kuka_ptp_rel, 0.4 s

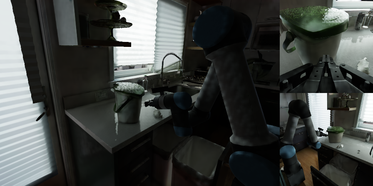R joints -183 -63 139 -234 -93 1, 558 92 167, 92 -10 -37, -11 -99 0, 1. Camera -34 624 479, 75 -59 -30, -62 -79 3

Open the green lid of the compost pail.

PTP_REL {A1 -0.34, A2 -0.11, A3 -2.29, A4 2.42, A5 0.30, A6 -0.12}
GRIP(0.4)
